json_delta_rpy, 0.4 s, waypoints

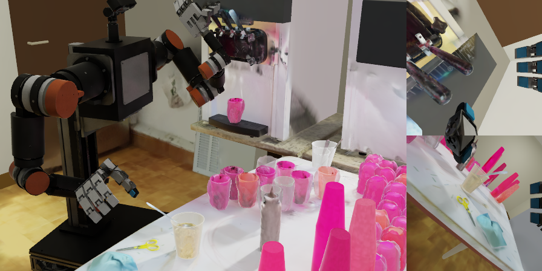R 278 -477 138, 78 0 -62, 1 100 2, 141, tips -102 -34 150, -162 -199 128, -134 -218 125, -105 -237 123. L 252 409 694, 18 98 13, -96 14 24, 114, tips -103 45 145, -140 179 140, -110 195 139, -78 206 138. Camera 981 -1682 862, -32 88 -34, 94 34 0

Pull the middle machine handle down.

{"right": {"thumb": {"thumb_x": 0.1, "thumb_y": 0.0, "thumb_z": 0.0}, "index": {"index_x": -0.1, "index_y": -0.1, "index_z": -0.1}, "middle": {"middle_x": -0.6, "middle_y": -0.9, "middle_z": -0.6}, "ring": {"ring_x": -0.2, "ring_y": -0.2, "ring_z": -0.2}}, "left": {"position": {"x": 6.9, "y": 22.5, "z": 1.2}, "rotation": {"roll": 0.1, "pitch": -0.2, "yaw": 0.0}, "grip": 0.81, "thumb": {"thumb_x": 0.0, "thumb_y": 0.2, "thumb_z": -0.1}, "index": {"index_x": 0.2, "index_y": -0.3, "index_z": 0.1}, "middle": {"middle_x": 0.3, "middle_y": -0.5, "middle_z": 0.1}, "ring": {"ring_x": -0.1, "ring_y": 0.1, "ring_z": 0.0}}}
